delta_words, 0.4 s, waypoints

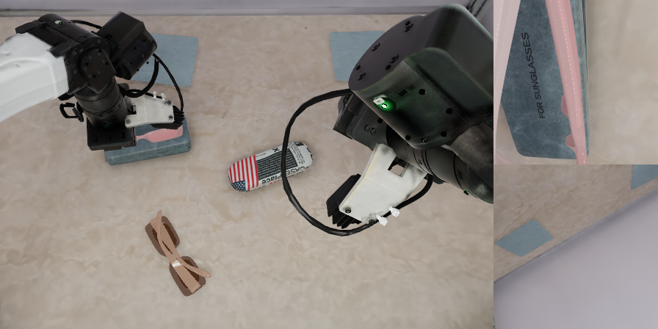R 137 358 241, -13 73 67, -88 -40 26, 60. L -209 599 352, -8 99 12, 16 13 -98, 3. Camera 701, 1 89 45, 100 -1 0

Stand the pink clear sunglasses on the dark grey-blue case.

R tipaway 0 open 1 L right 2 down 19 away 6 tipaway 1 ccw 1 tipright 1 close 3
